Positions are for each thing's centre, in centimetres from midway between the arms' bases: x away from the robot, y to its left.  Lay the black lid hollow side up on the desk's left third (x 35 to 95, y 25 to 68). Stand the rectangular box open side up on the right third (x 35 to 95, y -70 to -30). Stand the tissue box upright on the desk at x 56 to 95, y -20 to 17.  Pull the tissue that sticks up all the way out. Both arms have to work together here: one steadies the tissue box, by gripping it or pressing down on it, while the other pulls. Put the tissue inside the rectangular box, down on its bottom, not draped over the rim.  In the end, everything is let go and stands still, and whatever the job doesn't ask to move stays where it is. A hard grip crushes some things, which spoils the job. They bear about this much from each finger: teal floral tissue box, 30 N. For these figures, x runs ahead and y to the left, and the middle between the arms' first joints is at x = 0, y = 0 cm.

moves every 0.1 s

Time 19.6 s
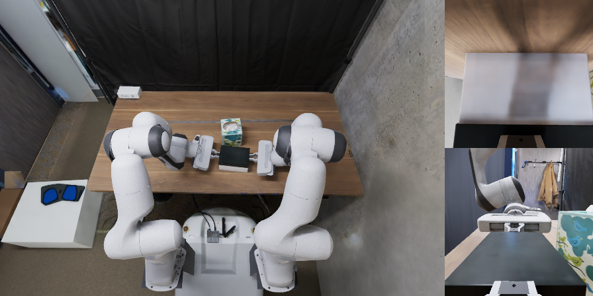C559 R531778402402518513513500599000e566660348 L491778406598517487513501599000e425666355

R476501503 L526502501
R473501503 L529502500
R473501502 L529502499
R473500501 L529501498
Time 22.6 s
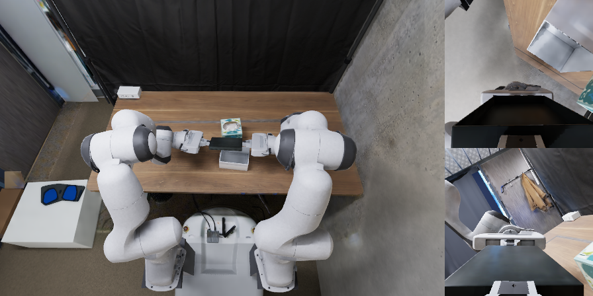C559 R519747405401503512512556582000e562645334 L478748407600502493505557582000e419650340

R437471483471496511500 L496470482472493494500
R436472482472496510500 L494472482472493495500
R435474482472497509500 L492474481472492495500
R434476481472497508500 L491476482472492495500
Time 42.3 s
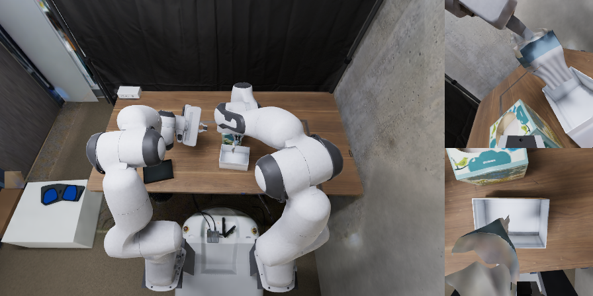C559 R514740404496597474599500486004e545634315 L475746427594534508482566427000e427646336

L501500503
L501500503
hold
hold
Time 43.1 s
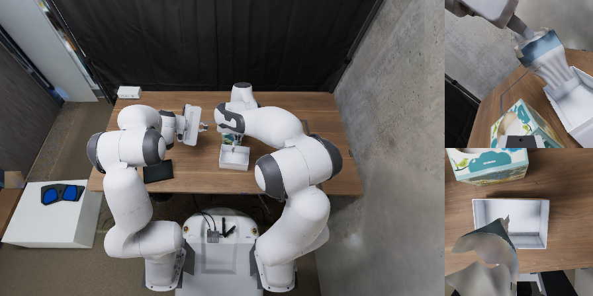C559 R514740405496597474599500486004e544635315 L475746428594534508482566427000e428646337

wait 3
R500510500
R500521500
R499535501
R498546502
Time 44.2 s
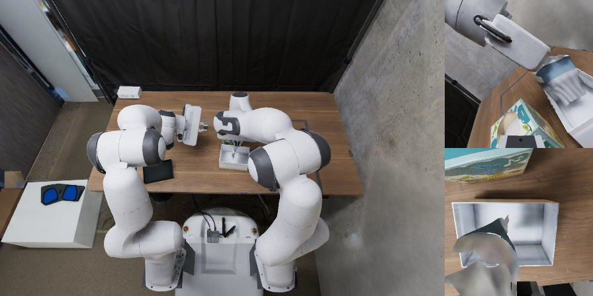C559 R514757406499596472599497486004e541639324 L475746428594534508482566427000e428646337

R497536500502499503497
R497538499502499504497
R498538499502499504497
R498538499502499504497
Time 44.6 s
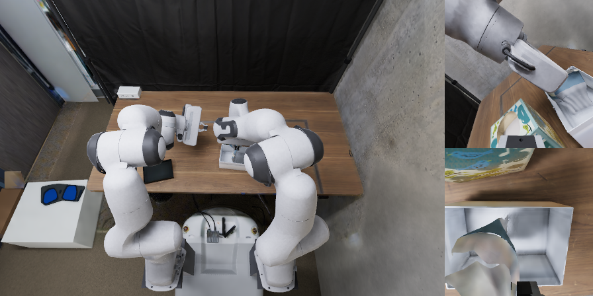C559 R514767406500596472599496486004e539643329 L475746428594534508482566427000e428646337

R499536499502499504497
R500534499502499505497
R500533499502499505497
R501532499503500505497
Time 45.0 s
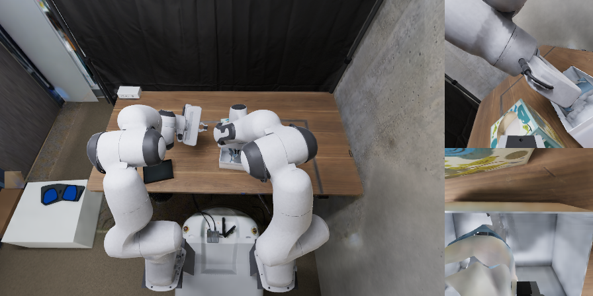C559 R515776406500596472599496487004e537647334 L475746428594534508482566427000e428646337

R502531500503500504497
R502528499502500504497
R501520499502500504497
R499513500502500505497
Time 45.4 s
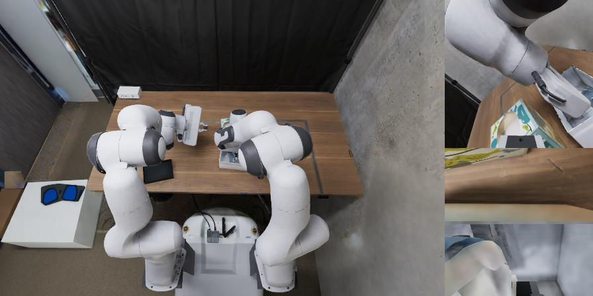C559 R516783405500596472599496486003e536650337 L475746428594534508482566427000e428646337

R498506501502500505537
R498504501502500505537
R498504501502500505531
R498503501502500505509
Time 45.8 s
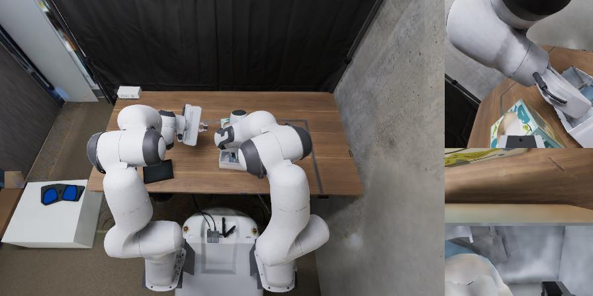C559 R515784405499596472599497486041e536650338 L475746428594534508482566427000e428646337

R498503501502499505500
R500502500502499503500
hold
R501491498
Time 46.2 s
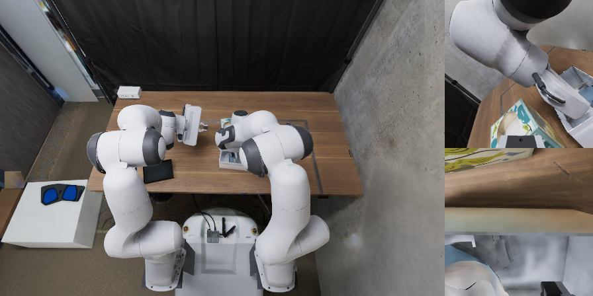C559 R515785406497596474599500487040e537651338 L475746428594534508482566427000e428646337

R500481497
R499467498
R500455497
R501451494
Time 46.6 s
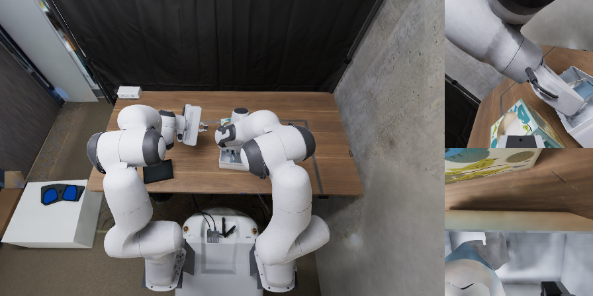C559 R514779408496597476599501487040e537648336 L475746428594534508482566427000e428646337

R502451492
R504464491
R505476491
R506487491498501498500
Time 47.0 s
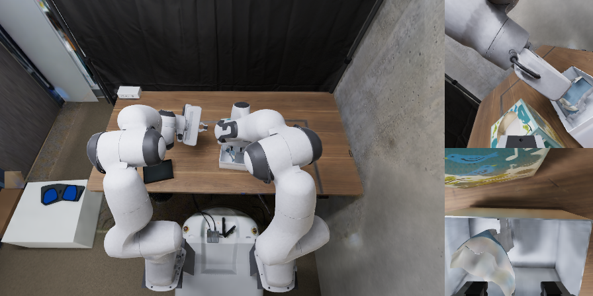C559 R514770408494597476599503487040e539644331 L475746428594534508482566427000e428646337

R506492491497501497500
R506493492497501497500
R505493493498501497500
R504492495
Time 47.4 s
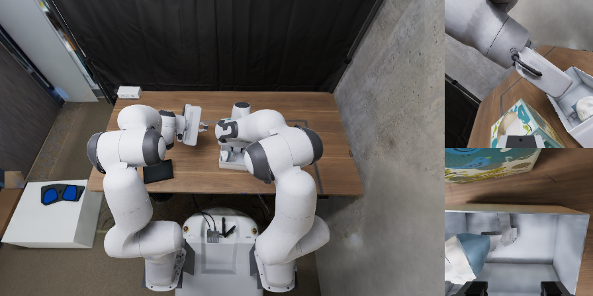C559 R515770406495597475599502487040e540644331 L475746428594534508482566427000e428646337

R503493496
R502495497
R501498498
hold
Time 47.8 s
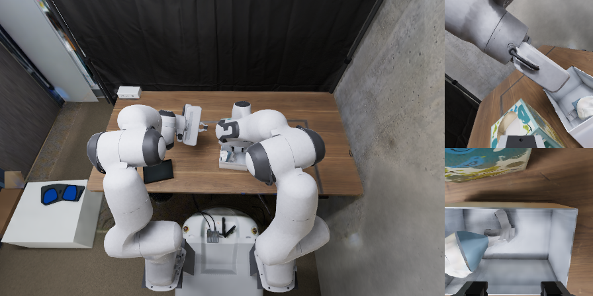C559 R516768405496597474599500486040e540643329 L475746428594534508482566427000e428646337

R499502500
R498502500
R498502501
R499502502
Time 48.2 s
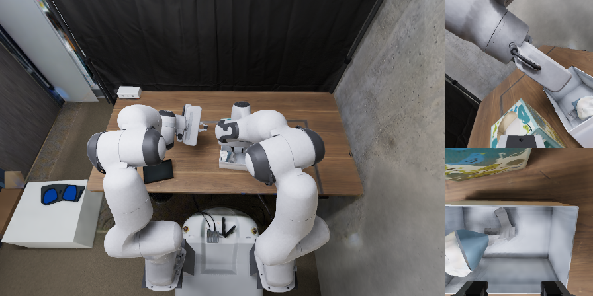C559 R515768405496597474599500486040e540643329 L475746428594534508482566427000e428646337

R500501502
R500502502
R500501502
R500501502
R499501502
R499502502
R499501502
R499501502
R499501502
R499501502
R508504501504500500500
R517507501509500499500
R530511499514500499500
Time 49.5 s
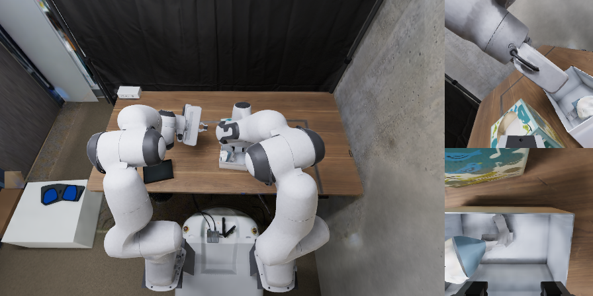C559 R517770407497598479599500486040e540643329 L475746428594534508482566427000e428646337

R540512495517500498500
R540513491517500498500
R537512488515499499500
R525514488511499500500
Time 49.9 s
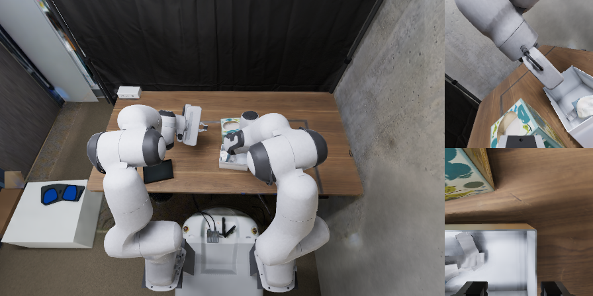C559 R528776407500600495599499484040e541642329 L475746428594534508482566427000e428646337

R517516489507499501500
R510517492504498501500
R506520495502498501500
R504518497
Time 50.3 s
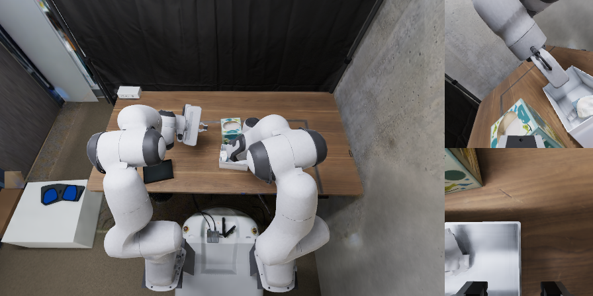C559 R530781405501600499599499484040e541643330 L475746428594534508482566427000e428646337

R503515498
R503509499501498501460
R502505500501498502460
R502502500501498502477
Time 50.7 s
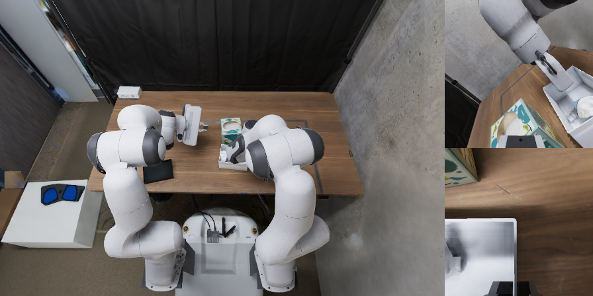C559 R530783405501600499599499485002e540645332 L475746428594534508482566427000e428646337

hold
R502501500
R502501500
R502492500
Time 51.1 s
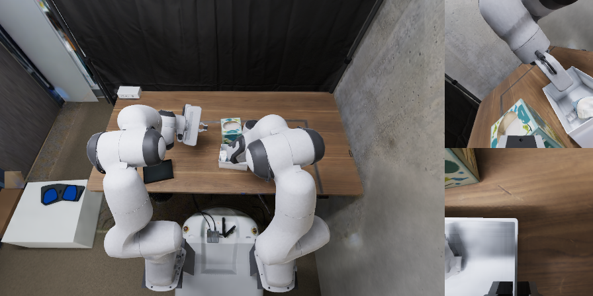C559 R530783405500600500599500486002e541644332 L475746428594534508482566427000e428646337

R502483499
R501475499
R500466498
R500469496
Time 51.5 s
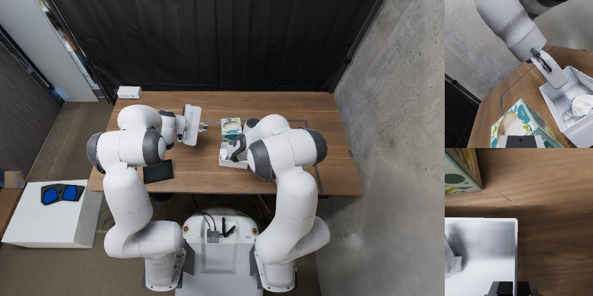C559 R531780406499600501599501486002e542643331 L475746428594534508482566427000e428646337

R501475494
R502483492
R503489491
R503491492
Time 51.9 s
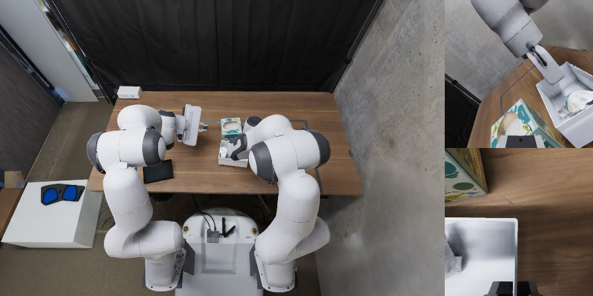C559 R530777406499600502599502486002e543641328 L475746428594534508482566427000e428646337

R503491492
R502491494
R501492496
R500495497
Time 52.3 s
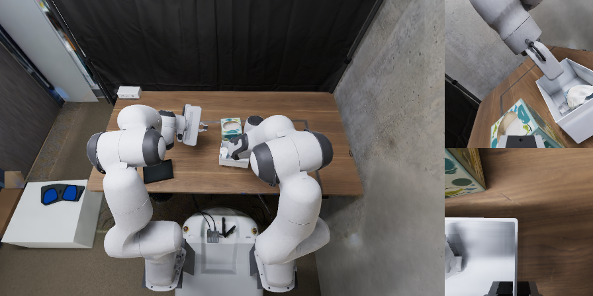C559 R531775405499600500599501486002e543640326 L475746428594534508482566427000e428646337

R499498499
hold
R498502501
R499503501
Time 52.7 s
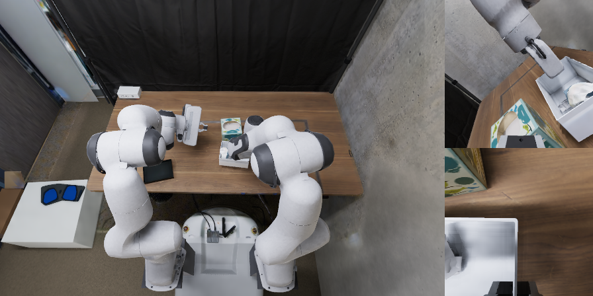C559 R531774404499600500599501487002e543640325 L475746428594534508482566427000e428646337

R500502501
R500502501
R500502502
R500502502
R499502502
R499502502
R499502502
R499502502
R499502502
R499502502
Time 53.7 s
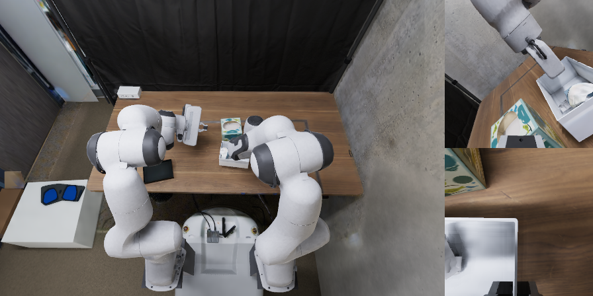C559 R531775404499600500599501486002e543640325 L475746428594534508482566427000e428646337

R499501502
R499500503
R499500502
hold
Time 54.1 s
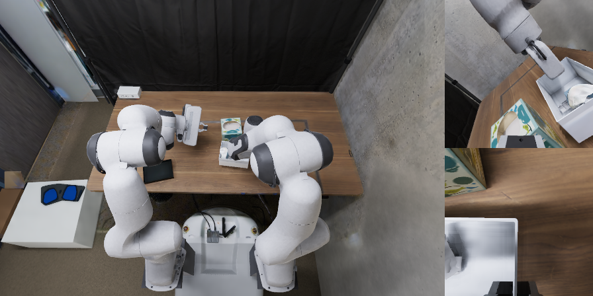C559 R531775404499600500599501486002e543640326 L475746428594534508482566427000e428646337

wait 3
R514500500
R527500501
R542501501
R552501500
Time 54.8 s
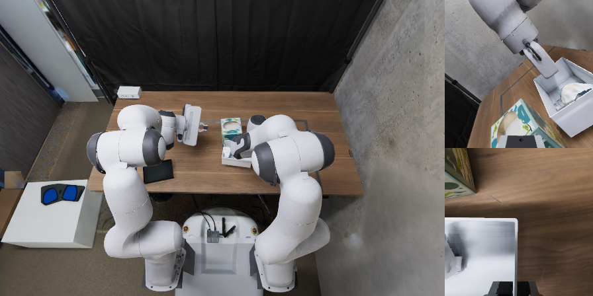C559 R537775405500600500599500484002e545640326 L475746428594534508482566427000e428646337

R552501498
R551501496
R549501495
R547500495
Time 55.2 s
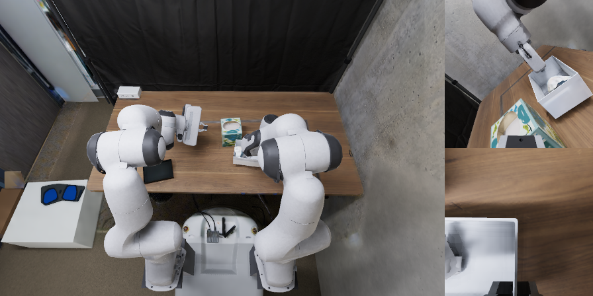C559 R552775406500600499599499484002e549640327 L475746428594534508482566427000e428646337

R548500495
R549500495
R548501495
R548501495
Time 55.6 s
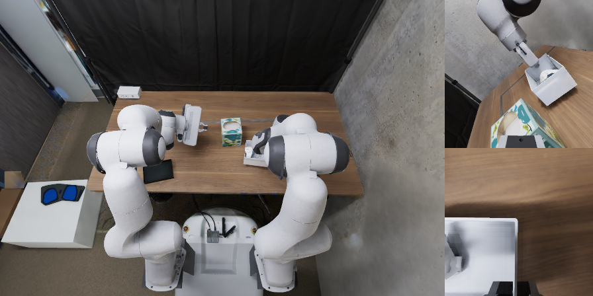C559 R566775405501600499599499484002e554640327 L475746428594534508482566427000e428646337

R548501496
R546501498
R547501499
R548502501
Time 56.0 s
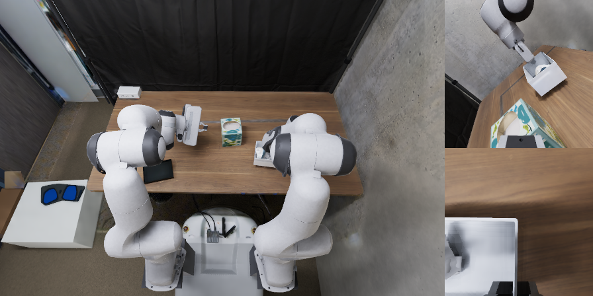C559 R580775404501600499599499484002e558640328 L475746428594534508482566427000e428646337

R547502501
R548503501
R549503501
R546503501
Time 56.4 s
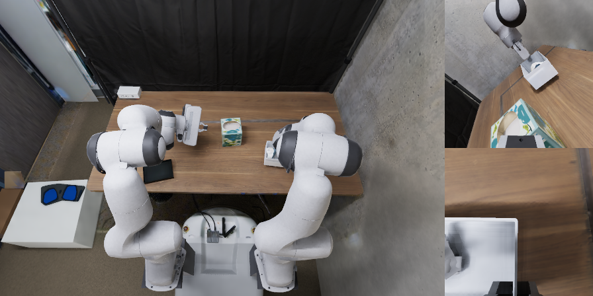C559 R594776404501600500599499484002e563642330 L475746428594534508482566427000e428646337

R544507500
R542511500499498502498
R531517500499498503498
R521522500499498503498
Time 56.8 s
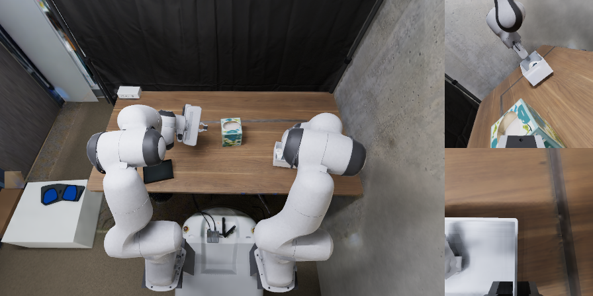C559 R606779404502600500599498484002e567645332 L475746428594534508482566427000e428646337

R511522501499498503498
R504521502500498503498
R501515503501498502498
R500510502502498502498
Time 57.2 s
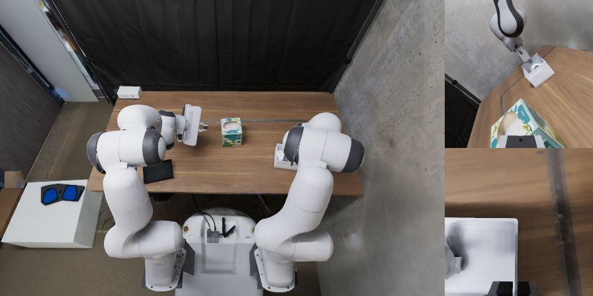C559 R608783404501600499599499484002e569648336 L475746428594534508482566427000e428646337

R500508501501498502528
R500508500501499502528
R500508500501499502524
R501506500
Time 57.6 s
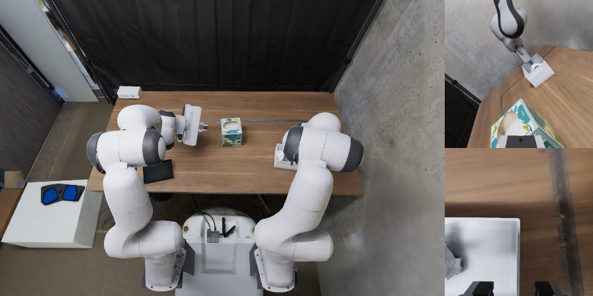C559 R607784404501600498599499485031e569648337 L475746428594534508482566427000e428646337

R502504500
R502503500
R502502500
R501490499
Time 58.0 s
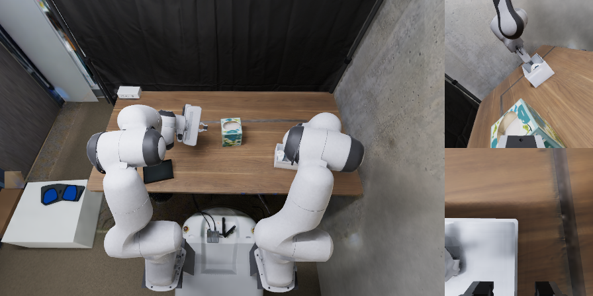C559 R608785404500600499599500485031e569648337 L475746428594534508482566427000e428646337

R500477500
R493464499
R486453496
R472453491499499501491
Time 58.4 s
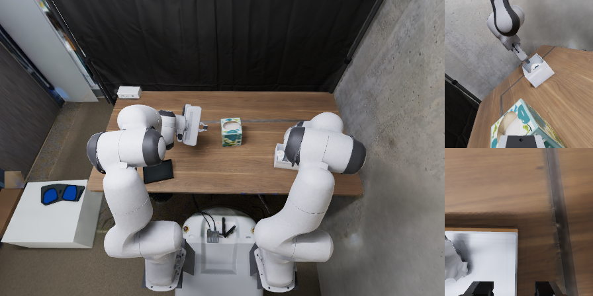C559 R608779407500600502599501486026e568646334 L475746428594534508482566427000e428646337

R460458486498500500491
R462470482
R460479480497501500496
R463485479496502500495
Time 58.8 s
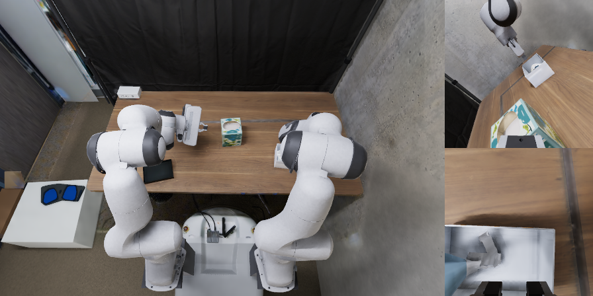C559 R597771407499600503599502488013e564641328 L475746428594534508482566427000e428646337

R466487480496502499500
R470488481497502499507
R478488483497502499500
R482489484497502499496
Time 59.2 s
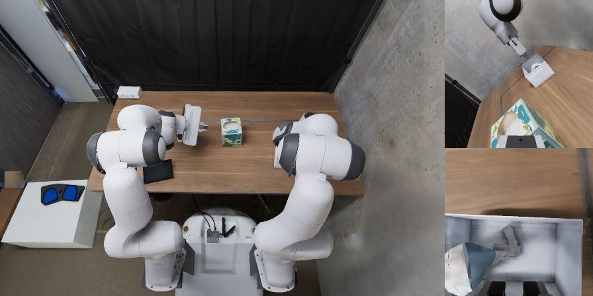C559 R590770405499600502599501488013e562639325 L475746428594534508482566427000e428646337

R484489485498502499500
R484490486498502499500
R484490486498502499506
R484490486498502499500
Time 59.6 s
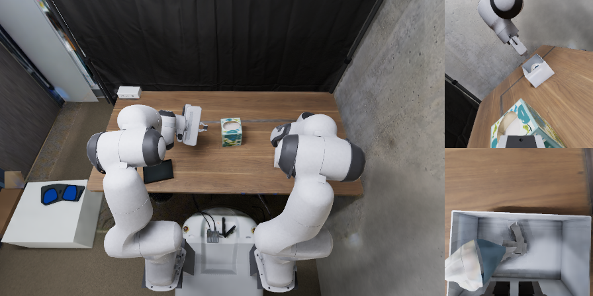C559 R587769405499600502599501488007e561638324 L475746428594534508482566427000e428646337

R484490486498502499500
R484491486498502499500
R487491487498502499500
R490492488498502499500
